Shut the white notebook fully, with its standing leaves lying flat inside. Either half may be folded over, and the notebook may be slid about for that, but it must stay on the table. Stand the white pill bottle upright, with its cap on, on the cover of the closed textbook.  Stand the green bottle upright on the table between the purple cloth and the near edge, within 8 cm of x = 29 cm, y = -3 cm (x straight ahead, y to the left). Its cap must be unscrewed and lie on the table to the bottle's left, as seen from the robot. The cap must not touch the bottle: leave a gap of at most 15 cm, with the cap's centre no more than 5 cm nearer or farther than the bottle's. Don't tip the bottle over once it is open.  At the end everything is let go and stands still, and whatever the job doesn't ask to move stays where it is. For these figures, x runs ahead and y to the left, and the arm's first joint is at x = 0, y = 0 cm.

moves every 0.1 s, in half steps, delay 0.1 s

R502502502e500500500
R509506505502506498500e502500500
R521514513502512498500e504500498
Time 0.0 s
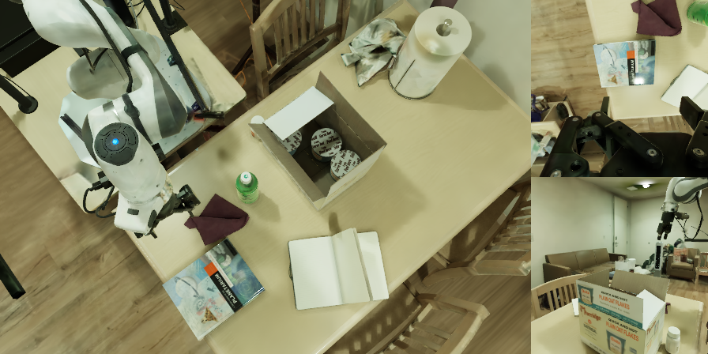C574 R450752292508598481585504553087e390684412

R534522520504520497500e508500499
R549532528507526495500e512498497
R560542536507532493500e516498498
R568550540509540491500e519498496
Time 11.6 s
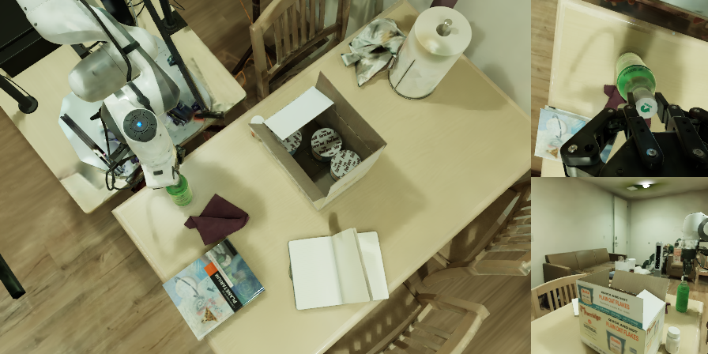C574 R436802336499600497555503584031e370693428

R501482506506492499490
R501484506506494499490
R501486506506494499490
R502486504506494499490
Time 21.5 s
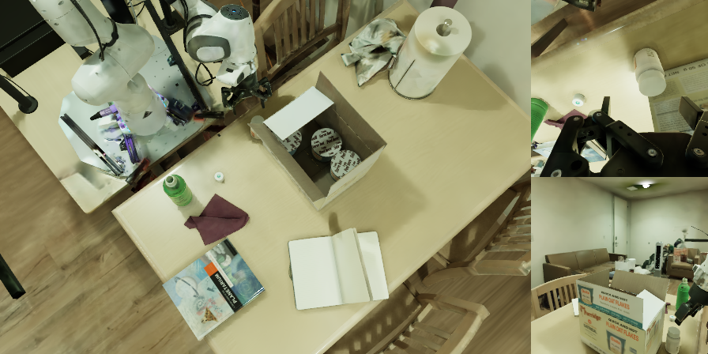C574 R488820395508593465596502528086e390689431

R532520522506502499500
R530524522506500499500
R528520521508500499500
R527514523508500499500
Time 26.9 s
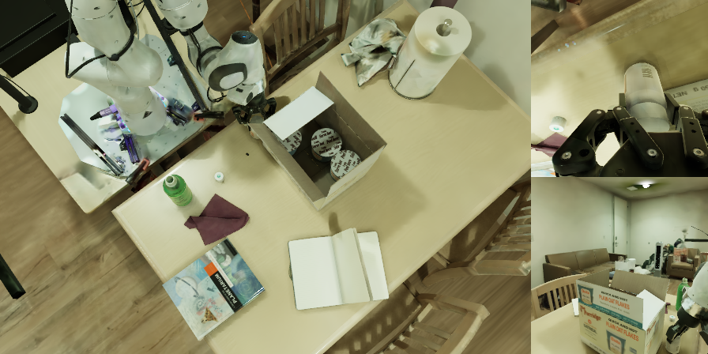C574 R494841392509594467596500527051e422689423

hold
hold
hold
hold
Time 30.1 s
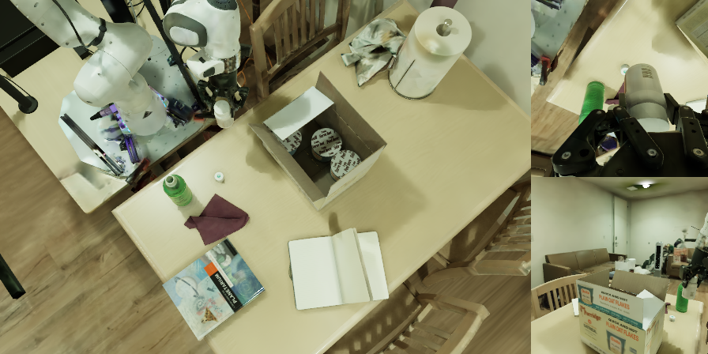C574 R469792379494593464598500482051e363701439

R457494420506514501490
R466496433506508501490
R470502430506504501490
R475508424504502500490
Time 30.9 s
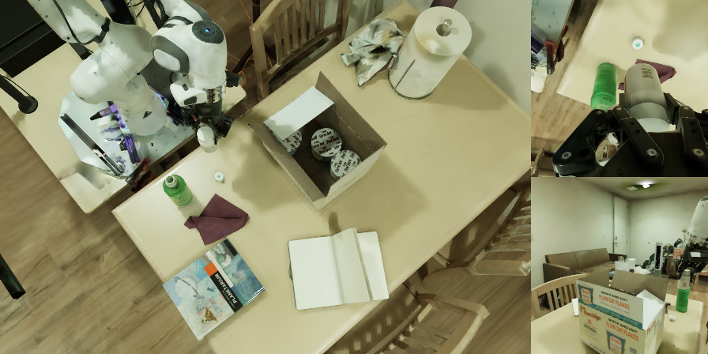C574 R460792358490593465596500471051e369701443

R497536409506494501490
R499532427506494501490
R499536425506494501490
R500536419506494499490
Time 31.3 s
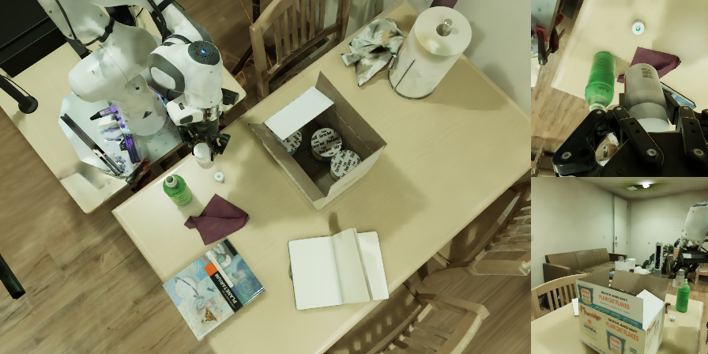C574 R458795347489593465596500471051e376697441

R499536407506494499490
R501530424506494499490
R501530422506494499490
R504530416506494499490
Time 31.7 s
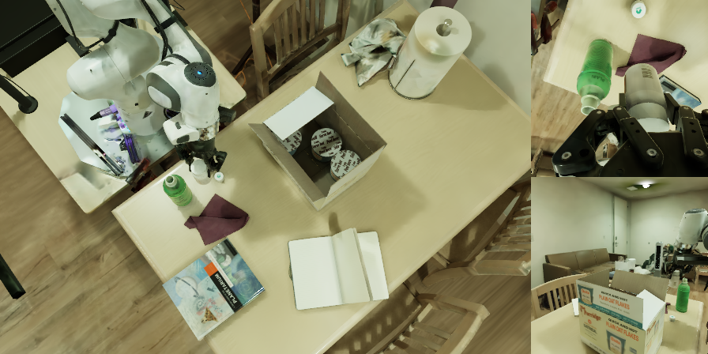C574 R456800337489593465596500471051e385692436

R504532404506494499490
R504528418506494499490
R504532414506494499490
R503534410506494499490
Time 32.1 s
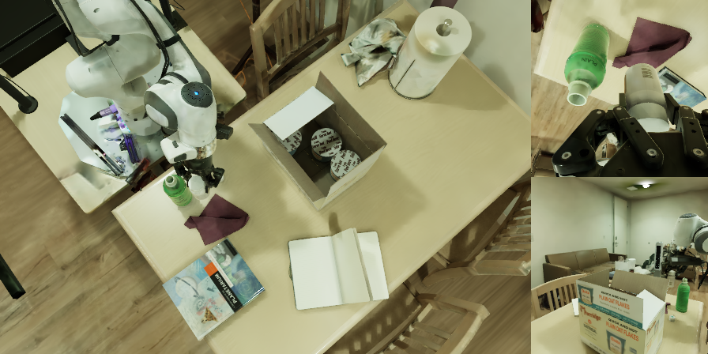C574 R454803326490593465596500471051e393688428

R502536400504494498490
R502530416506494499490
R502534414506494499490
R501534407504494498490
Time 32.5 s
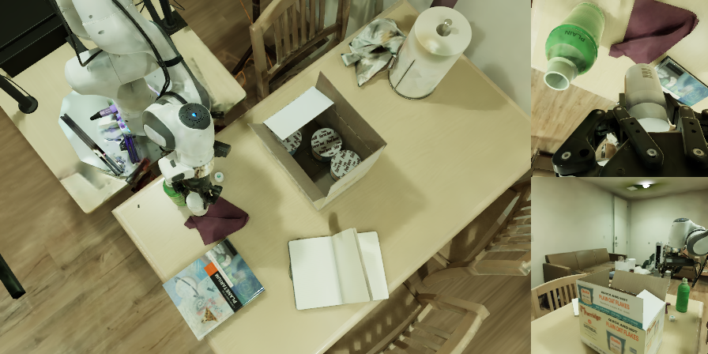C574 R453806315489593466596500471051e400685417

R500536397504494498490
R500532413504496498490
R501536409504496497490
R499538405502496496490
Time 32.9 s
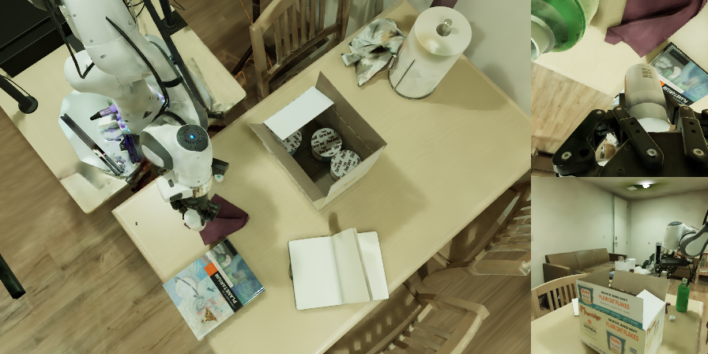C574 R452810304489594466596501471051e404684406

R497540395502496498490
R498534413
R501536409
R501538405
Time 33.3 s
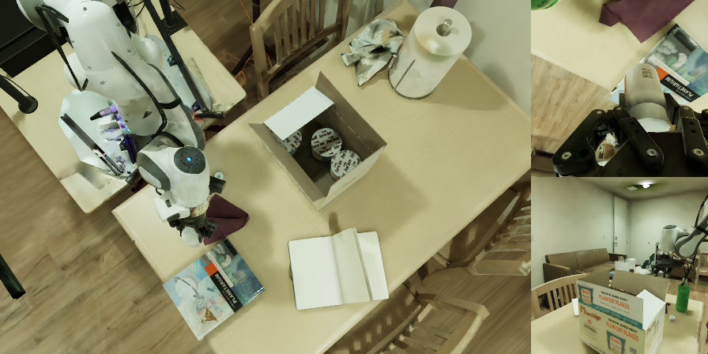C574 R450813293488594467596502472051e407685394

R498540397
R498536413
R497538409
R497540405
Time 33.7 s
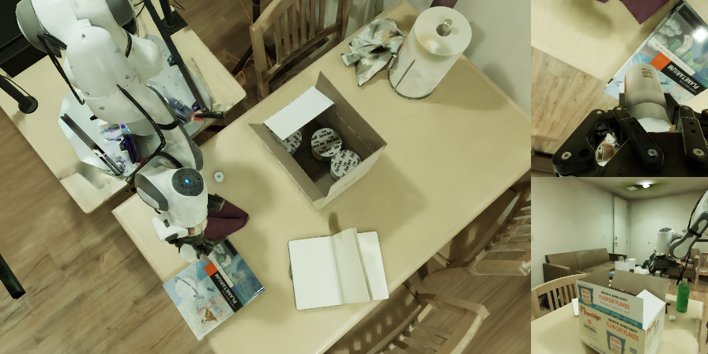C574 R449817282488594467596502471051e409687383

R496538403
R494542399500496496490
R494546403500494496490
R494542415500494496490
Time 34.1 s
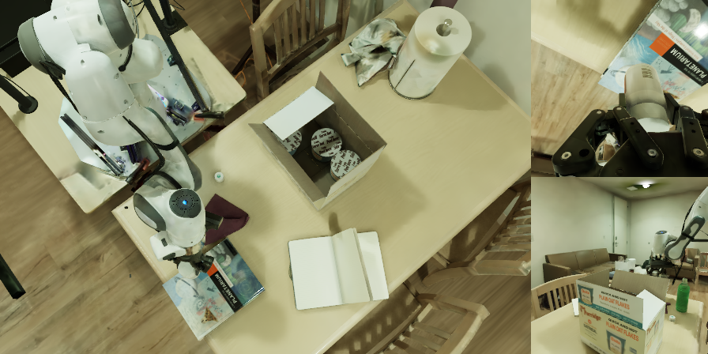C574 R448821271489594467595501470051e410690373

R496546431500494498490
R497546443500494498490
R500544454500492498490
R500536464500494498490
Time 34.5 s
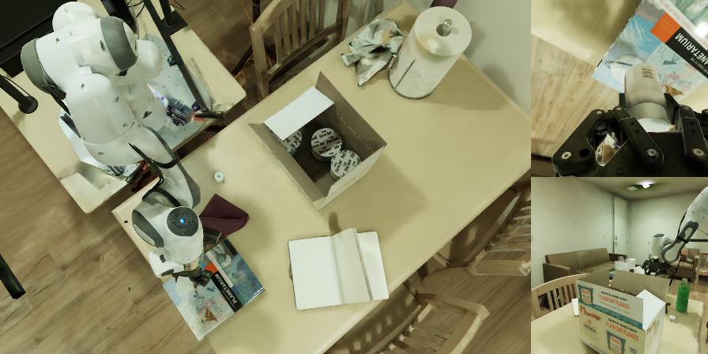C574 R447826264489594468596501471051e410694365

R500532470498494498490
R499530476
R498528480
R500528482
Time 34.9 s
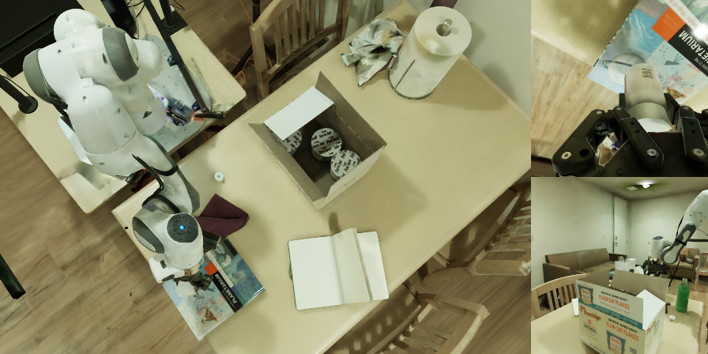C574 R447830262490594468596501472051e411696361

R502528484
R502528484
R502524484
R502518484
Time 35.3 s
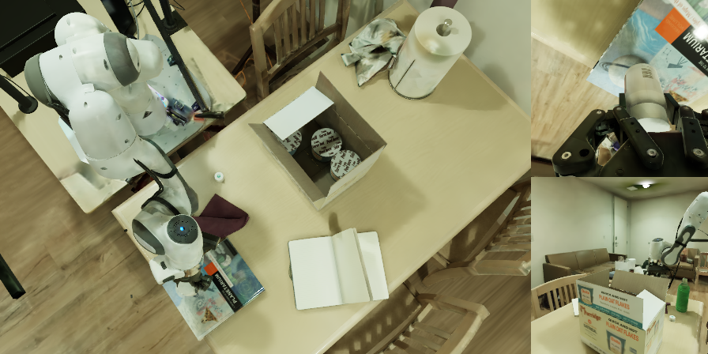C574 R447832262490594468596501473051e411697360

R502514484
R502510486
R502508486
R501508488
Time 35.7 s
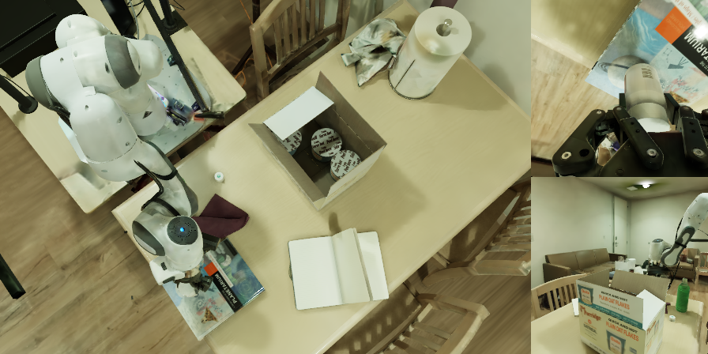C574 R447833261491594467596500473051e411698358

R501508492
R502504496
hold
hold
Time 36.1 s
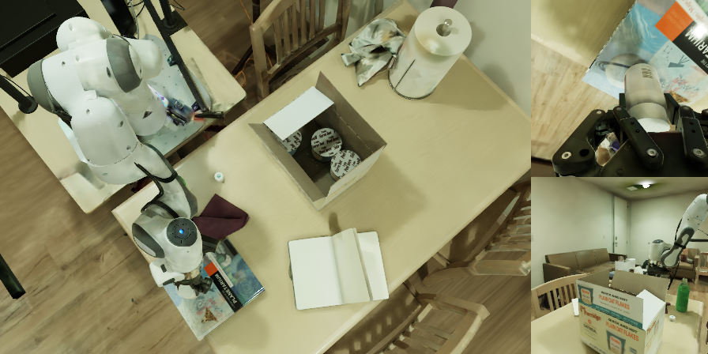C574 R447834260491594467596500473051e412699357

hold
hold
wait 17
R498502504
R498502504502500502518
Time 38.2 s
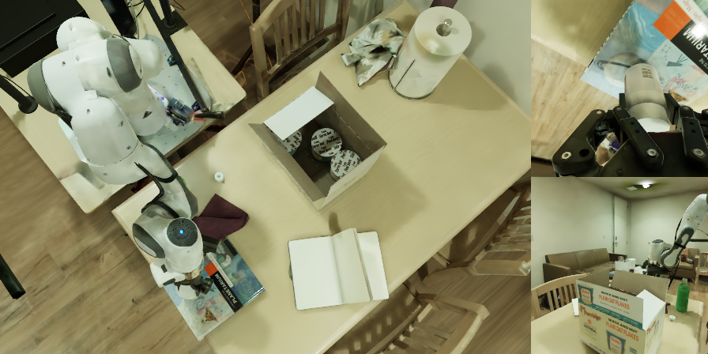C574 R447834259491594467596500473051e412699357

R498502504502500502518
R498500502502500502518
R498500502502500502512
hold
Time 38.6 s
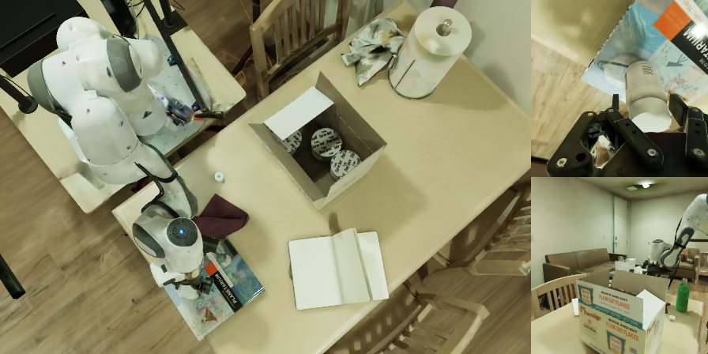C574 R447834260491594467596500473069e412699357

hold
hold
hold
hold
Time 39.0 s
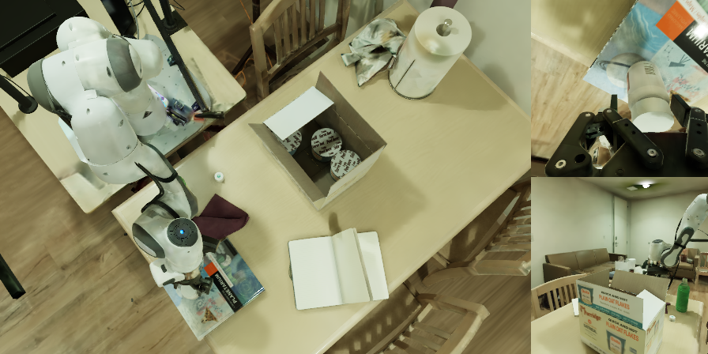C574 R447834260490594467596501473069e412699358

hold
hold
hold
R502486502500500498507
R502472504500500498507
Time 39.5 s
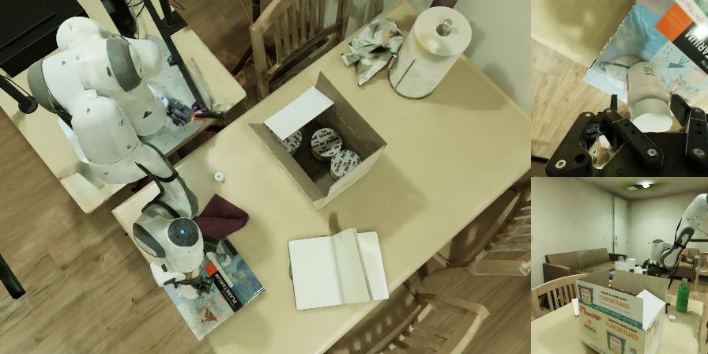C574 R447834260490594467596501473072e412698359

R503438512500500500510
R502408520500500500506
R525392529502496496509
R544386538505492493505
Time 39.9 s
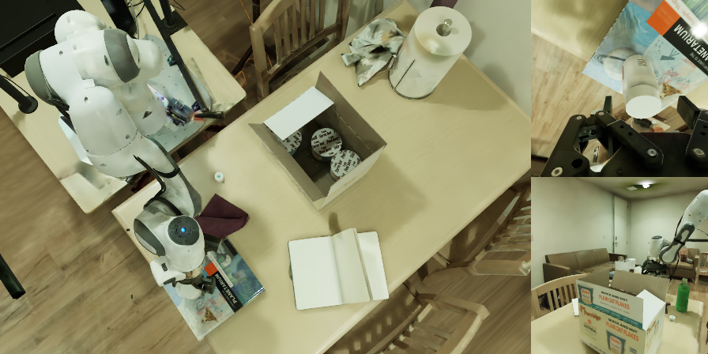C574 R450823260491594467596500473084e411695364

R566420536507488489500
R577456531510484487500
R582488524510484485500
R555506511507488489500
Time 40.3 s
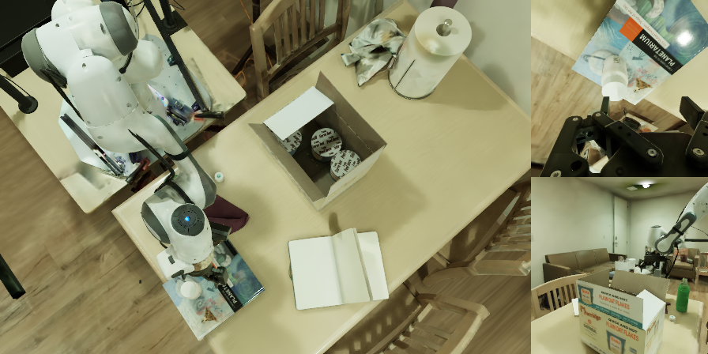C574 R462812266499596471598495479087e411691371

R558508501508490487500
R569508494508488485500
R588508492510486483500
R570508486508490487500
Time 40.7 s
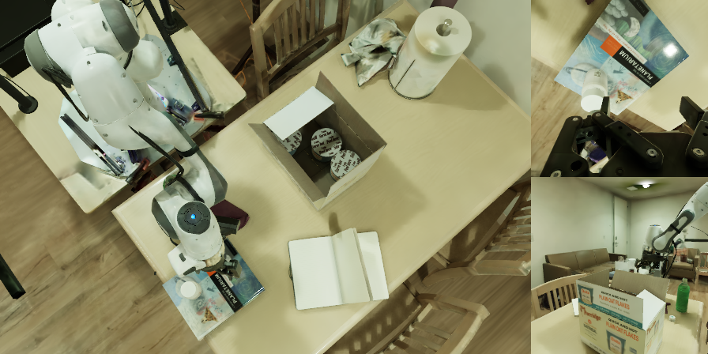C574 R472812270506597475598490485087e412691371

R574510485508490487500
R578510485510488485500
R592510487510486483500
R570510484508490485500
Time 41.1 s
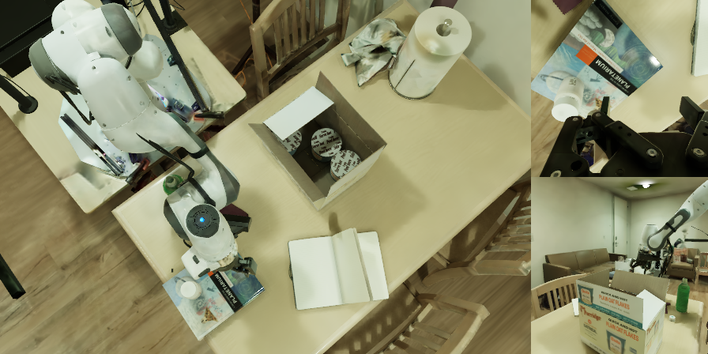C574 R483811271513597479598484490087e414693368

R575510483508490485500
R579510483510488485500
R592508487512486483500
R573508483510490485500
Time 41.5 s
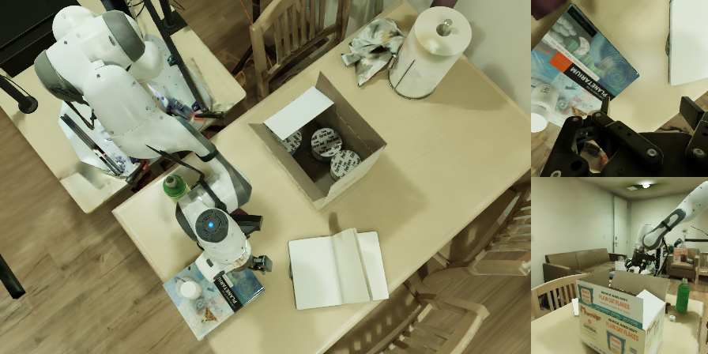C574 R494811273520597484598479496087e415695365

R577508483510490485500
R581508484510490483500
R594508485510488481500
R573508483508490485500
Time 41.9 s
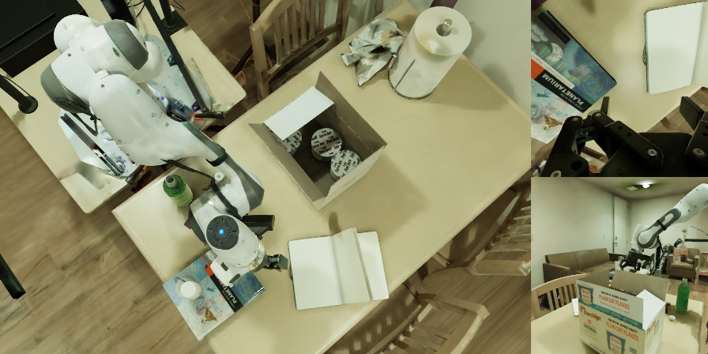C574 R506811274527596489596473500087e417698360

R575510483510490485500
R581510484510490483500
R596508486512488481500
R577510483510492485500
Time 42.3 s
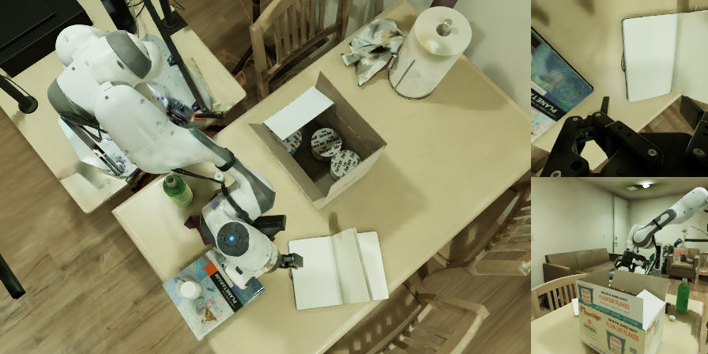C574 R517811276533594494594467505087e419702356

R579510481510490483500
R585510482510490483500
R598510486512488481500
R579510483510492485500
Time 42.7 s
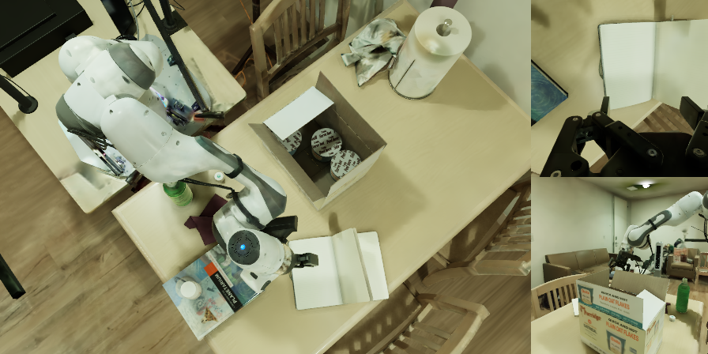C574 R528810277539592501592461509087e421706351

R583512484510490483500
R587512484510490483500
R594512485510488481500
R605512484513488479500
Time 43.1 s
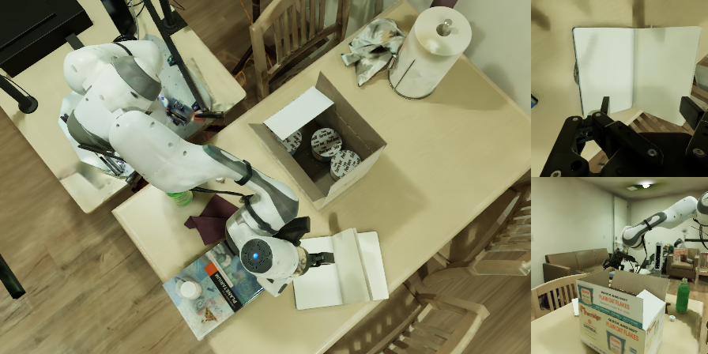C574 R539810279545589507588455513087e424713346

R607514485513488479500
R593514481510490481500
R581524480510492483500
R571530478508494487500
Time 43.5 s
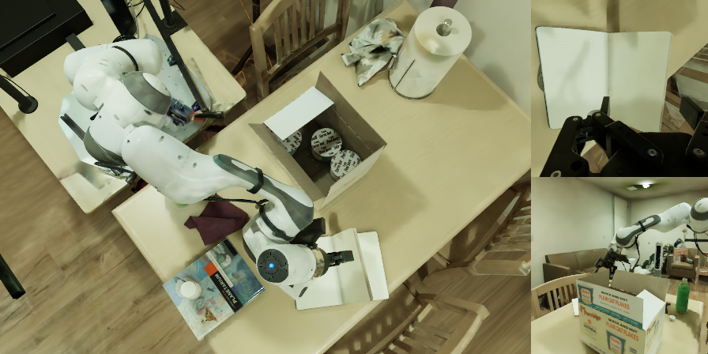C574 R552809281550585514584448517087e429720342

R561532479507496489500
R545528477505498491500
R535532478505500493500
R525534479503502494500
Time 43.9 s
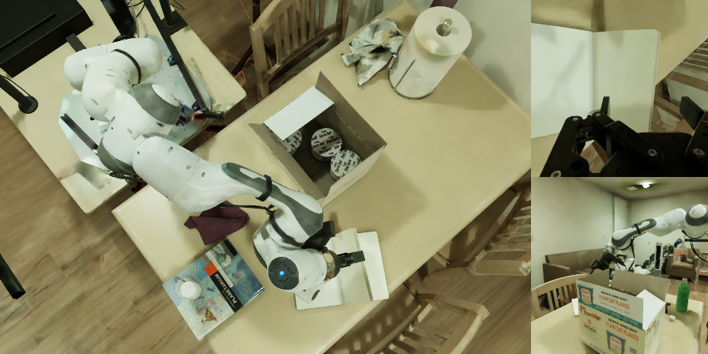C574 R559812281553583518581444518087e433727340

R521534480
R519534480
R517532480
R515534478
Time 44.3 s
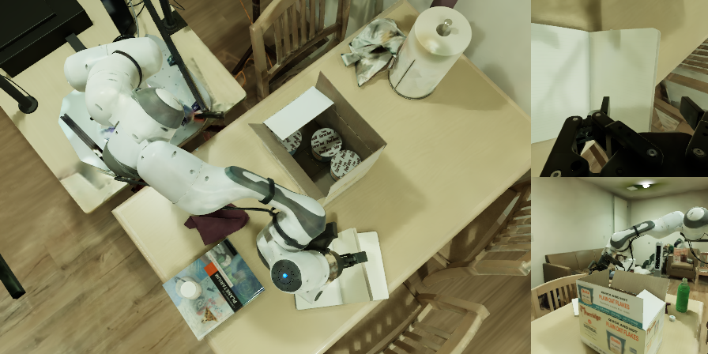C574 R561814282553582519581444517087e434729339

R515536478
R513536477
R511532475
R507528473
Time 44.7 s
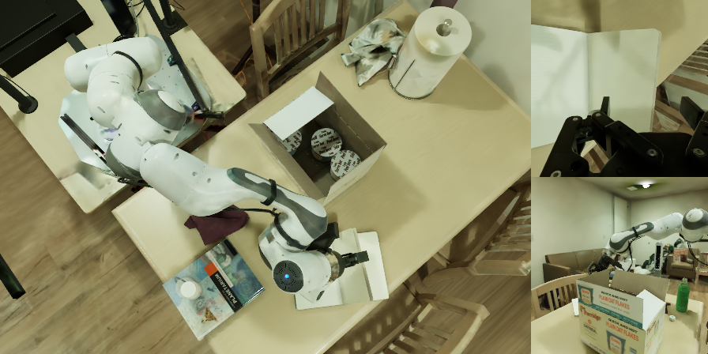C574 R562816282554582520581443517087e435731338

R505524472
R505524472
R505522472
R505522474
